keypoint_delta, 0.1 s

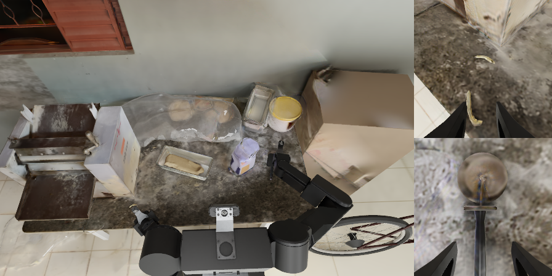R 358 1167 611, 9 93 37, 97 0 -23, 55. L -333 1148 320, -55 64 54, 70 1 71, 29. Camera 1227, -1 83 55, 100 1 0

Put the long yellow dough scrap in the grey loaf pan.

R500500500496500501504500499 L494536509483513476493515456
